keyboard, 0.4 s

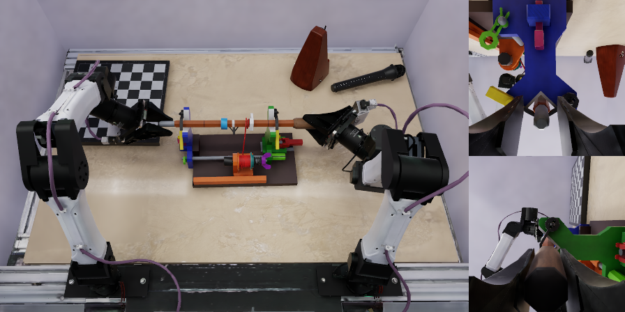R 184 816 545, -72 -3 70, -1 100 4, 28. L -187 829 533, 70 72 -1, -1 2 100, 35. Camera 957, -1 88 48, 100 1 0

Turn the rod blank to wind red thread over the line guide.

R> d2 f2 w1 k16 l1 x11 L> a1 w1 i16 j1
